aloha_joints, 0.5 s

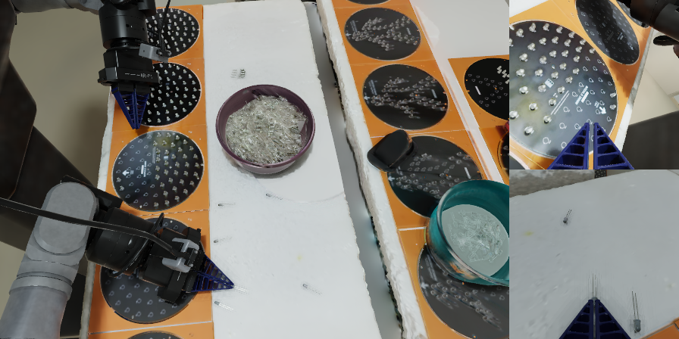R joints -31 -45 85 -120 34 101 22, 341 -228 13, 85 -32 -43, -35 -94 -1, 4. L joints 20 23 6 -123 87 86 128, 169 90 60, 9 -89 -44, -67 -38 64, 6. Camera 381 -323 643, 3 45 -89, 100 -7 0
[0.345, 0.409, 0.104, -2.144, 1.521, 1.503, 2.235, 0.06, -0.545, -0.783, 1.476, -2.099, 0.592, 1.768, 0.390, 0.04]

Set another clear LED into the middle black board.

[0.345, 0.409, 0.104, -2.144, 1.521, 1.503, 2.235, 0.06, -0.472, -0.795, 1.370, -2.179, 0.628, 1.759, 0.276, 0.00]
